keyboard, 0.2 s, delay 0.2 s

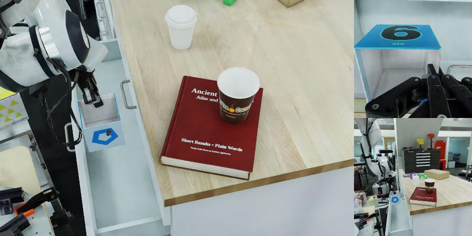R -193 865 747, 20 98 3, -25 2 97, 3. Camera 871, 0 78 63, 100 0 0

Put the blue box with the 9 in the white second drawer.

> d4 f43 x3
